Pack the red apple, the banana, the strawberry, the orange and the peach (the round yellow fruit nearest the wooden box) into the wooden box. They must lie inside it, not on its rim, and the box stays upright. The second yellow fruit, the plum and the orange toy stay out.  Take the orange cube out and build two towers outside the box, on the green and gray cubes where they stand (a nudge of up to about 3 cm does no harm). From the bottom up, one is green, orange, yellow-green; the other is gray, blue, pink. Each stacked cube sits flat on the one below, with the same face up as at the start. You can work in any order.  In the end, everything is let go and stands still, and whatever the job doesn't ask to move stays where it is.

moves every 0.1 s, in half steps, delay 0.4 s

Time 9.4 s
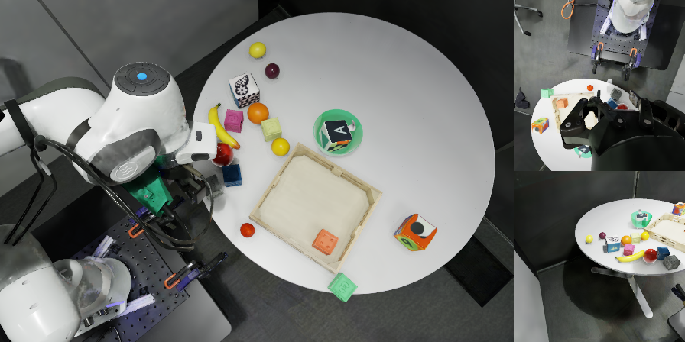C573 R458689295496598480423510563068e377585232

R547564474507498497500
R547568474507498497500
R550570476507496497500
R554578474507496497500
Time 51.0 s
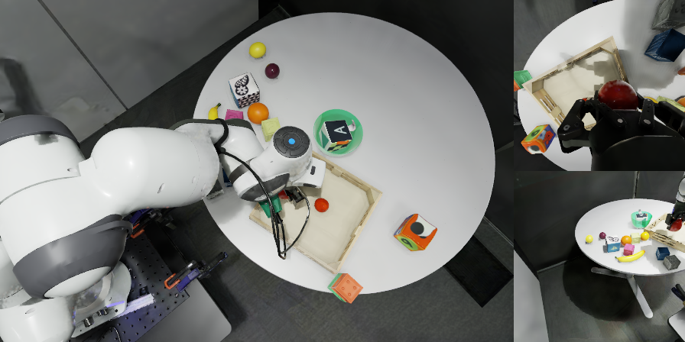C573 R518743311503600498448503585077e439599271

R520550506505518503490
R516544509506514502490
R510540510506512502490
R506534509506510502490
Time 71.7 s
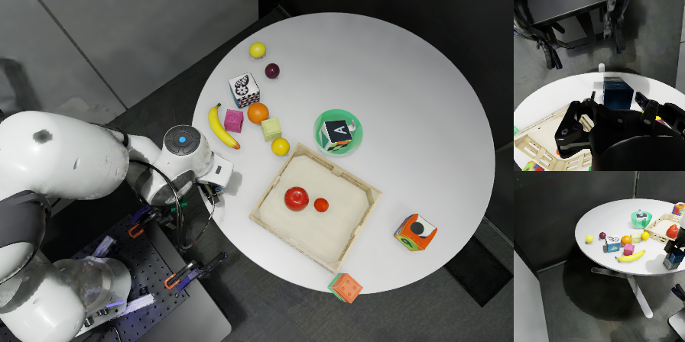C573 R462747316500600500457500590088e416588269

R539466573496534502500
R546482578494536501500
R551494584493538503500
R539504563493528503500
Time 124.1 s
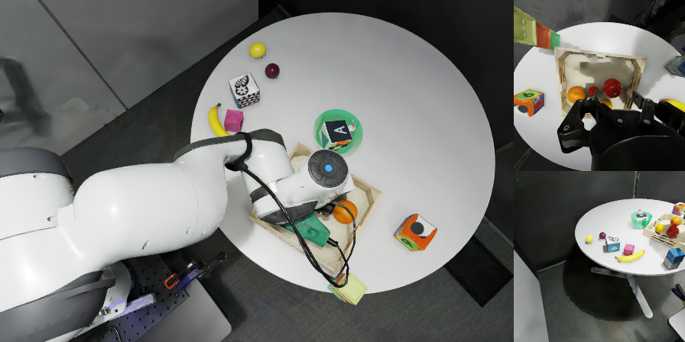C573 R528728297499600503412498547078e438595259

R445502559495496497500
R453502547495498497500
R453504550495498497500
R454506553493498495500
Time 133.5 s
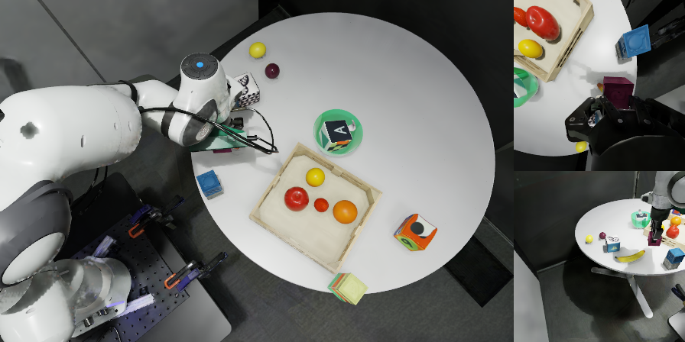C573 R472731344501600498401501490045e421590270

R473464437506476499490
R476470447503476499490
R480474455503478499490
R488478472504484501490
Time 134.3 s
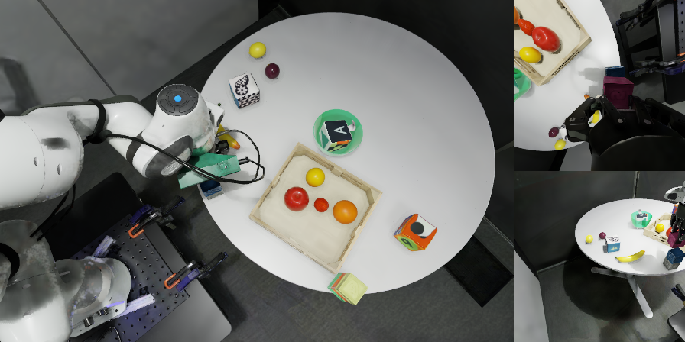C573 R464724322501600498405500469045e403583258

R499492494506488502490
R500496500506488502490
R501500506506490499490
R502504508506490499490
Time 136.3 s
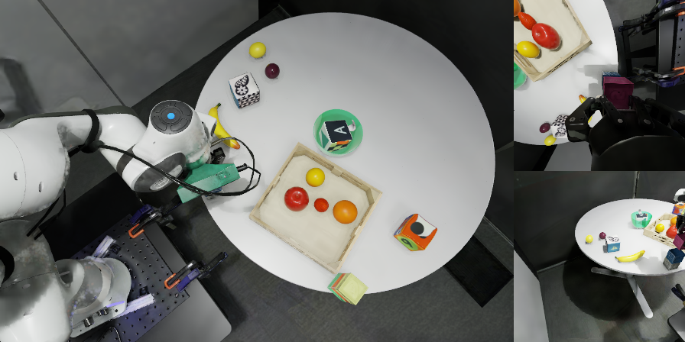C573 R462725316501600500409501459045e398582255

hold
hold
hold
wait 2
R499510504
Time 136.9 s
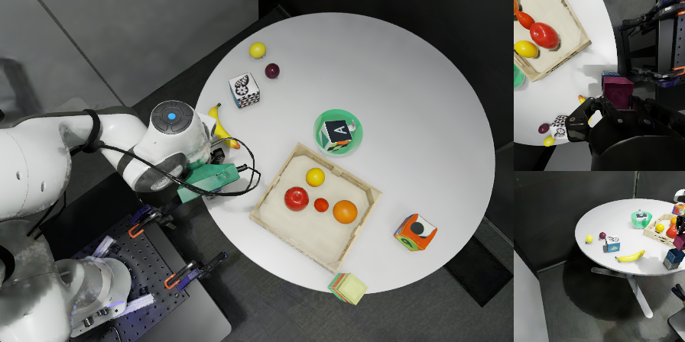C573 R462725317501600500409500459045e399582256

R502522508
R502532508
R504536508500500500490
R505532506
R508528503
R511524502
R510522500
R511520498
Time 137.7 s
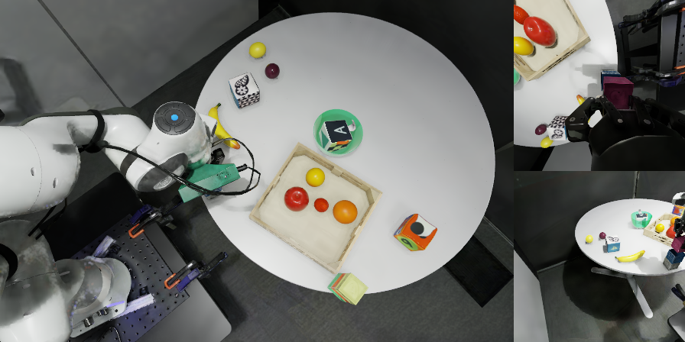C573 R461728318499600500409499458045e402583257

R512518496
R512512494
R511508491
R512504489
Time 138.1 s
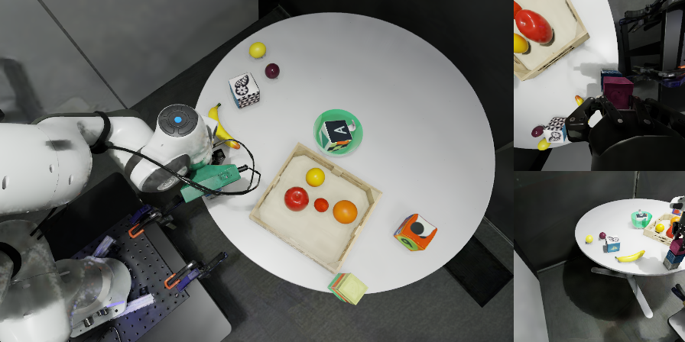C573 R461732318498600500409498458045e406583259

R512502489
R512502489
R511502491
R511502491
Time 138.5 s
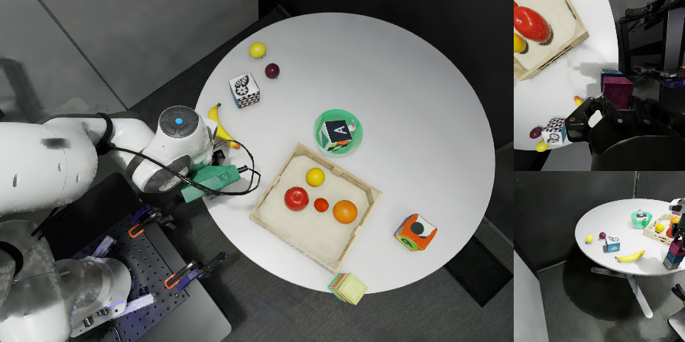C573 R461733319498600500409498458045e407584260

R508502491
R505504493
R502504494
R498502496
hold
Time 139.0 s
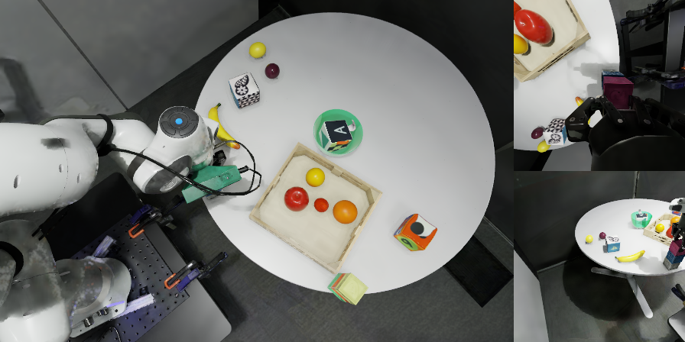C573 R462733318499600500409499458045e407584260

hold
hold
hold
R500498500501498498540
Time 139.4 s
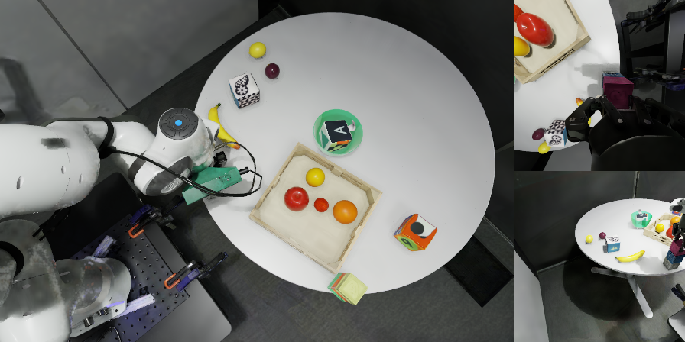C573 R462734317500600500409500458045e408584260

R500498500501498498540
R500498500500498500540
R498498499500498500533
R498498499500498500523
R498498499500498500514
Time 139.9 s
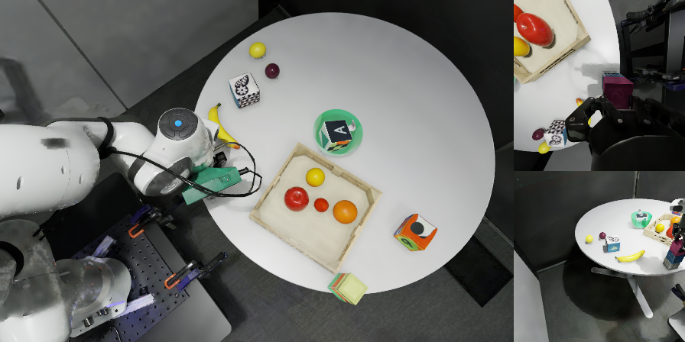C573 R462734317500600500409500458045e408584260

hold
hold
hold
hold
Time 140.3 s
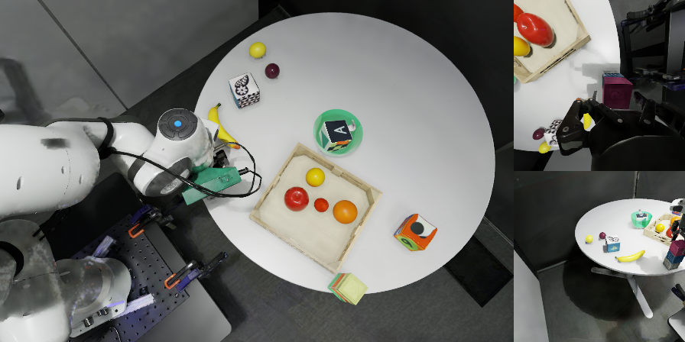C573 R462734317500600500409500458083e408584260

hold
hold
hold
hold
hold
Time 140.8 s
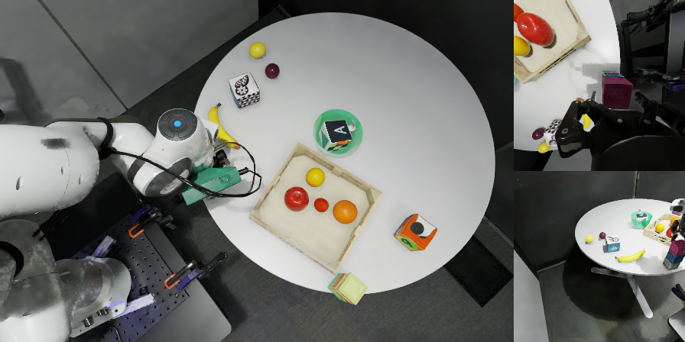C573 R462734317500600500409500458087e407584260

hold
R493488493
R486474485
R486450495
R488430506
R495436538500498500471
R502448564502496501471
R504480586501496503475
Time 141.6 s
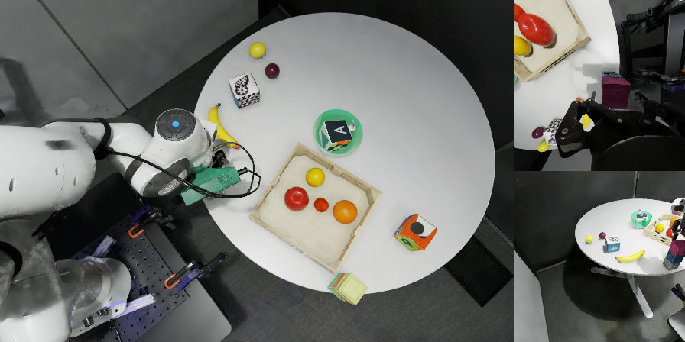C573 R462733316501600500410501457087e405583259

R505510598499498504486
R507530602498498506500
R510550602498500506500
R513560604498500506500
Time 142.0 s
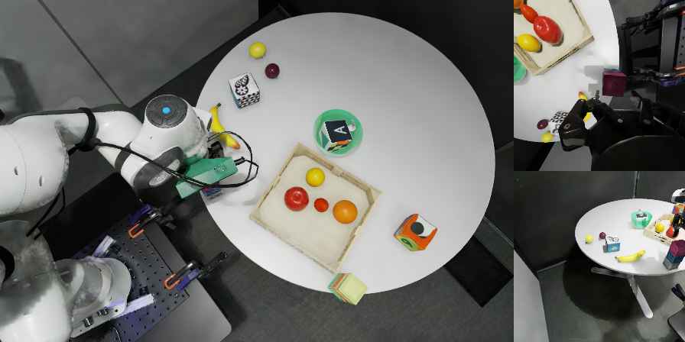C573 R461724321503600501411503455068e399582256

R517566606498500506500
R516570611
R518572612501500506500
R516568603
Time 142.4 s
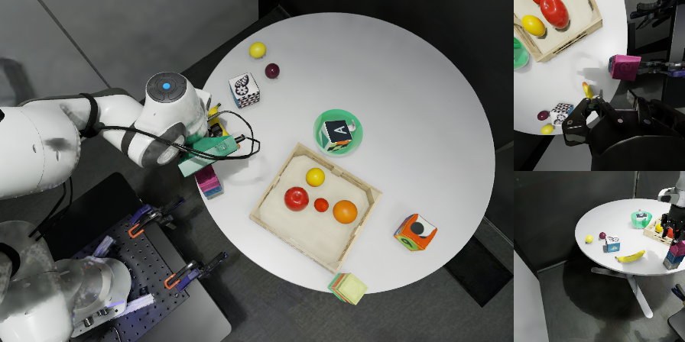C573 R461724332503600500413503451059e405584261

R518572600502502504500
R520572594501502503500
R520564577
R518564569
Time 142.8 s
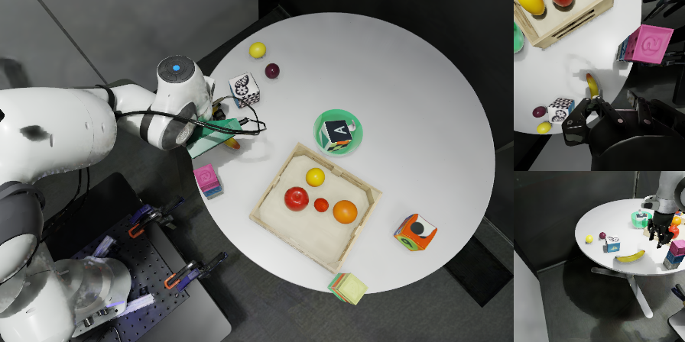C573 R462731345502600500414501449059e417588269

R518560559499502502500
R515556552
R514546539
R512544532
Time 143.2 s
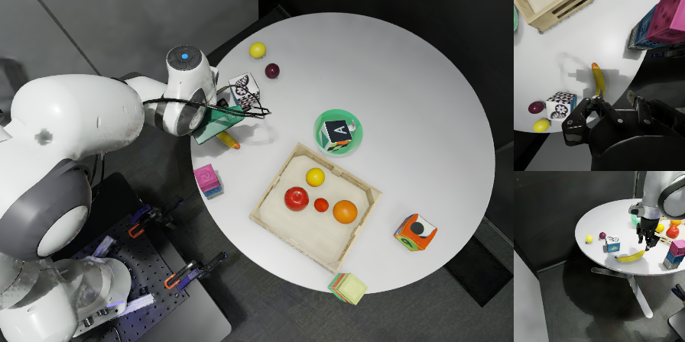C573 R463738356501600500415501447059e425594277

R512542528
R512542525
R511542522500504500500
R509538518
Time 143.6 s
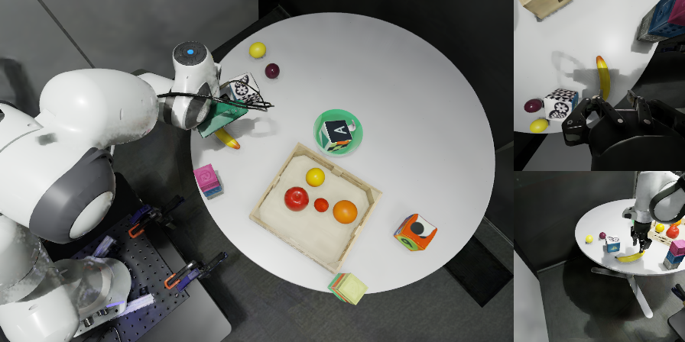C573 R464743362500600500416500446059e430599282

R510538517
R509540516
R509540516
R508536513
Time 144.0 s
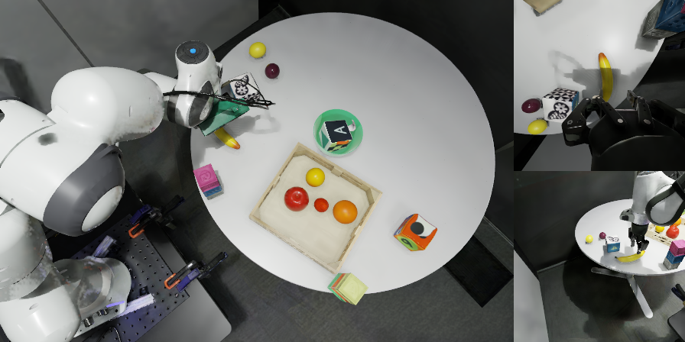C573 R464745364500600500416500445059e431601284

R508532513
R508526510
R508524510
R508522510
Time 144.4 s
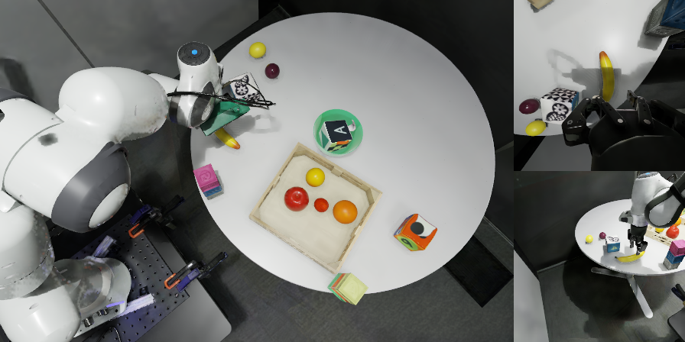C573 R465748365500600500416500445059e432603285

R509522508
R507522507
R504518505
R502510504
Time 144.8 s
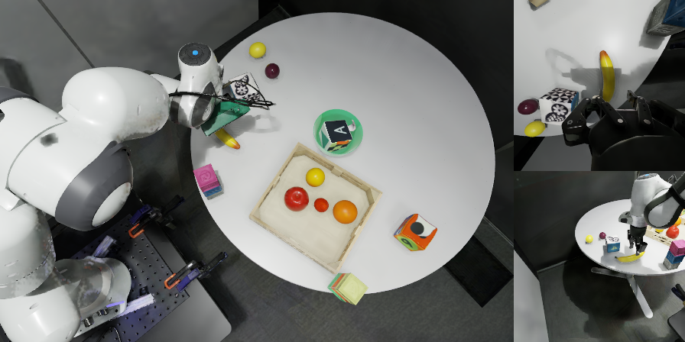C573 R465749366500600500416500445059e433604286

hold
R500496500
R498494499
R499494497
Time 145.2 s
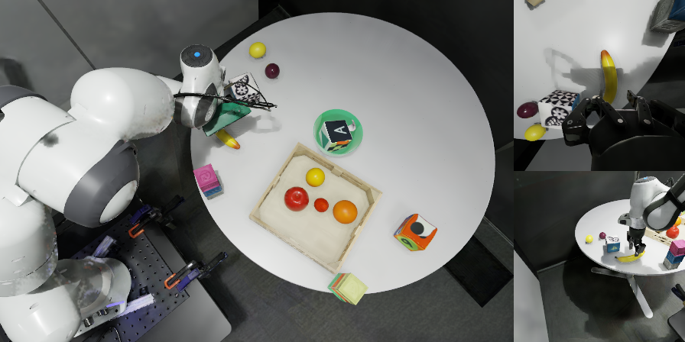C573 R466751366500600500415500447059e434605288

R498494496
R498494496
R498494496
R498494496
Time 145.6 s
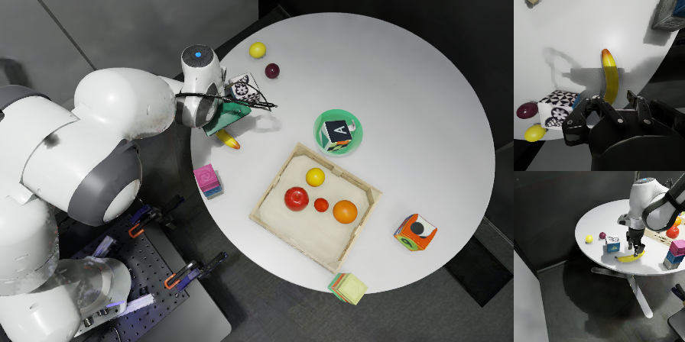C573 R466752367500600500415500447059e435606288

R498494496
R499496494
R499496494
R497498493
R497500493
R497500493
R498500496
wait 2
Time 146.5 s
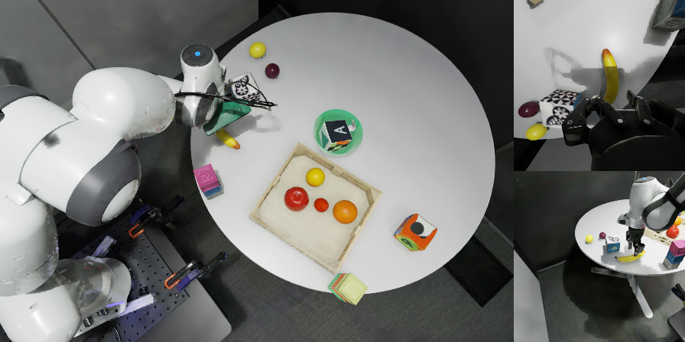C573 R466751367500600501415500447059e435606288

hold
R504520505
R508540510
R508560510
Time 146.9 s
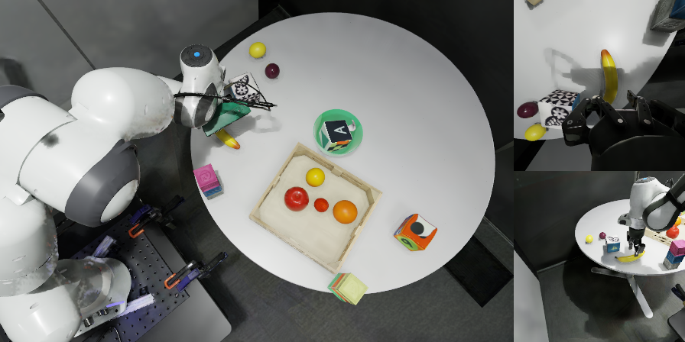C573 R466751367500600500415500447059e434606288

R507578515
R507580522
R507578525
R509566526
R509554526
R505536521
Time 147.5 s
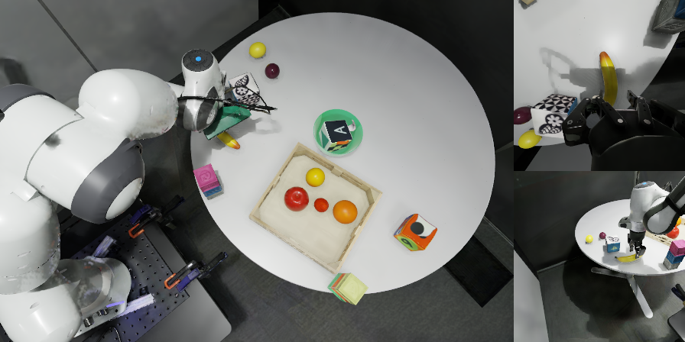C573 R466756365500600499415499447059e436608289

R503520514
R503514514
R504512512
R504512512504502498460
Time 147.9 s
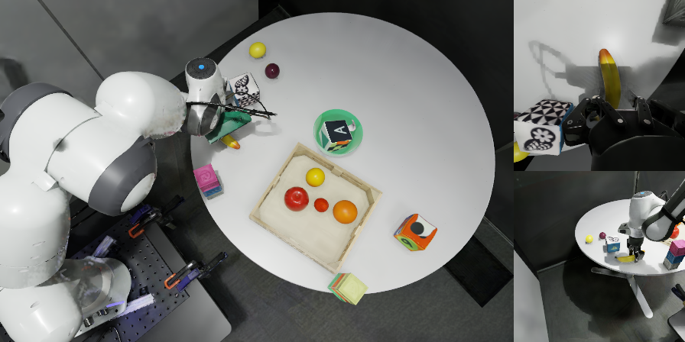C573 R465763365500600498415499447059e438612293

R504512512504502498460
R504512512504500498460
R502512511503500499460
R500512510503500499465
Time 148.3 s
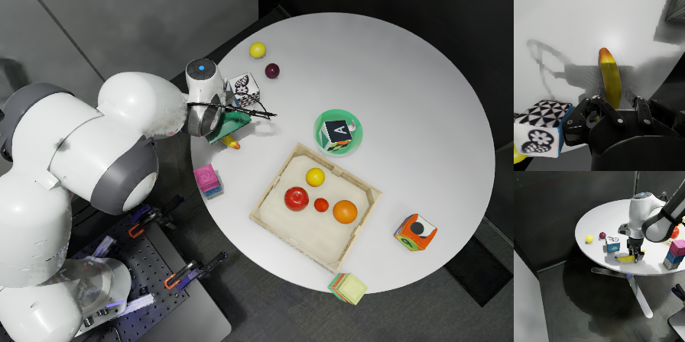C573 R465764365499600499415499447057e438613293

R500512510503500499468
R502512508503500499468
R500512507502500501468
R500512507
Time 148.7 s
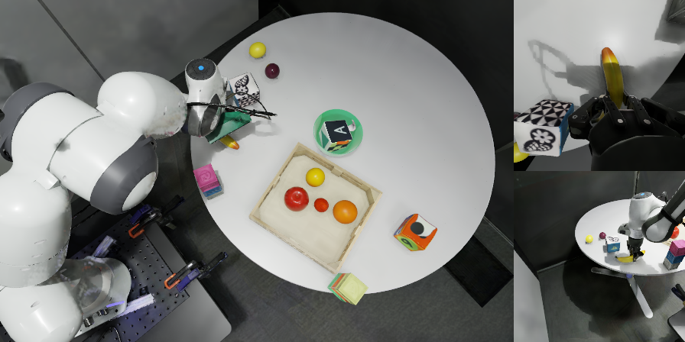C573 R466764366500600499415500447032e438613293

R500512507
R500512507
R500512507
R500512507
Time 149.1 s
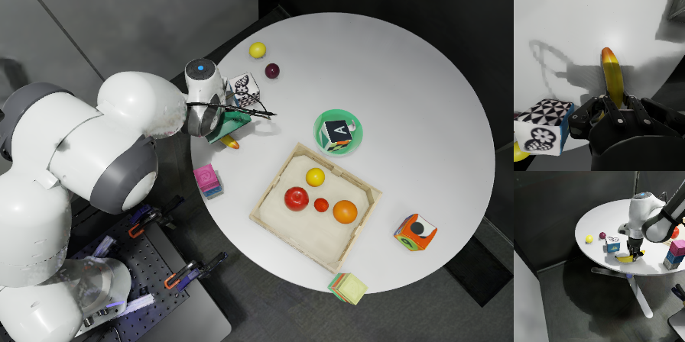C573 R466764366500600500415500447032e438613293

R500512507
R500512507
R500512507
R496498499
R490484490
R495458487502508501490
R497434483500516500490
R510422468500532500490
R522414454499544502490
R533420435498552503490
R539430422497556505490
R544440416497556505490
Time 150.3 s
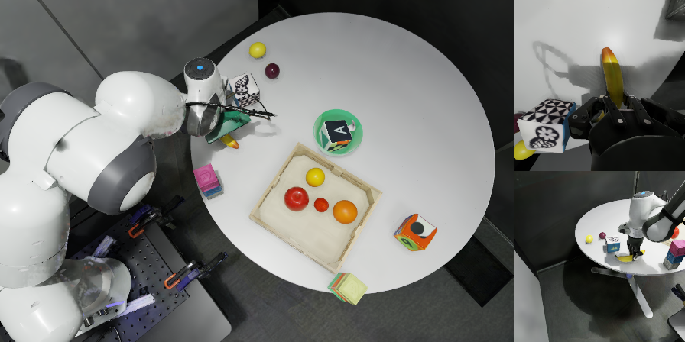C573 R466762367501600501413502451032e437612292

R543446413497556505490
R546452413497558505490
R545454414497558505490
R545454414497558505490
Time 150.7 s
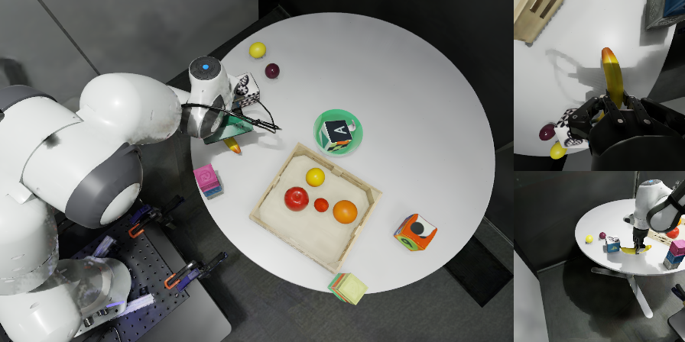C573 R472755362502600502405502470032e435606288

R545454414499558504490
R545454414499556504490
R545454414499556504490
R524462437498540506490
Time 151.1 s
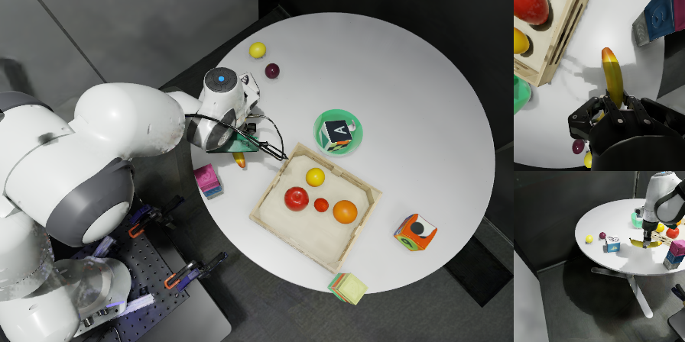C573 R483750351502600501400502502032e435602282

R523462438498540506490
R526462438500544507490
R515466450500536507490
R524464441500540507490
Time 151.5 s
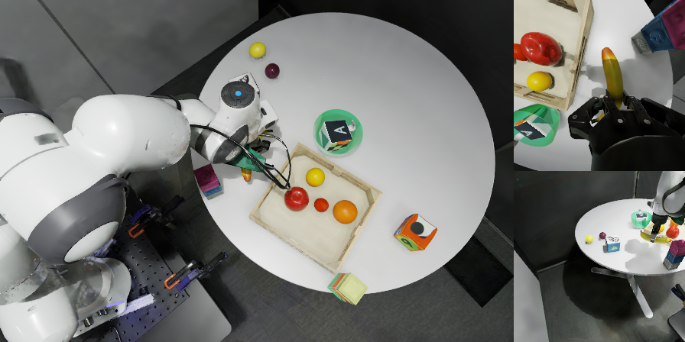C573 R493747340503600500404503529032e435600278

R530462436500544507490
R521466449501536506490
R526464445501538506490
R531462441501544506490
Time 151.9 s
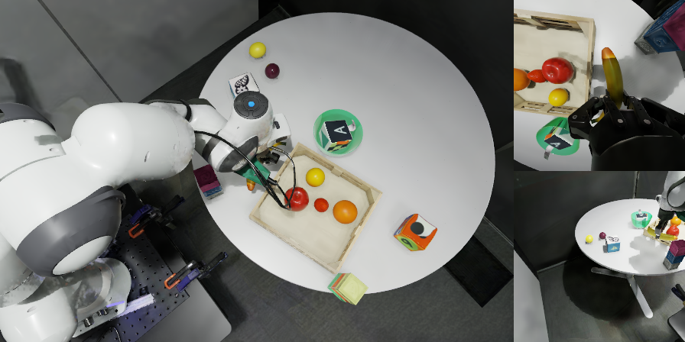C573 R499744332503600500412503547032e435599275

R519466455500534507490
R527464451500538507490
R535462446502544508490
R524466458503536507490
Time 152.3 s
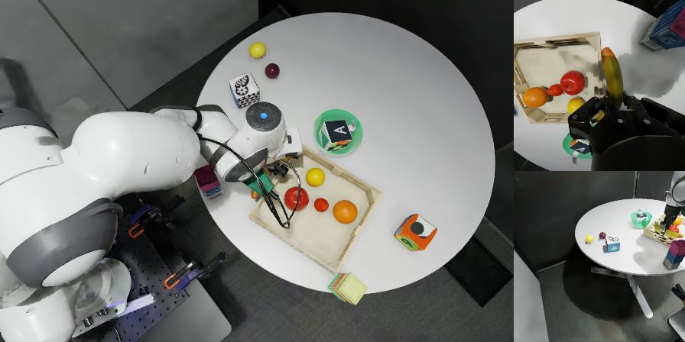C573 R506742324503600500423503564032e435598273

R530466453503538507490
R534464448503544507490
R522468462503534507490
R528466456504538508490
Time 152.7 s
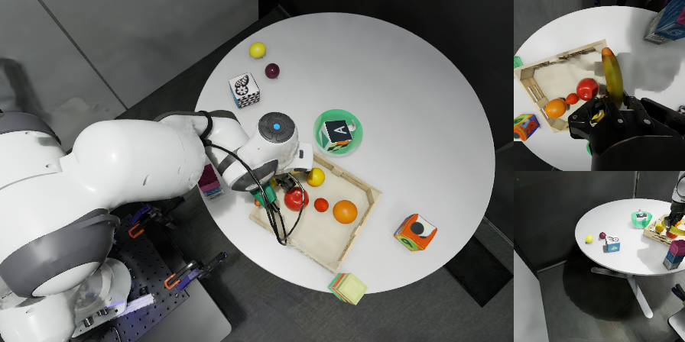C573 R511740318503600499435503576032e435597271

R533464452504544508490
R541464444504552508490
R549466439504554508490
R549476439504556508490
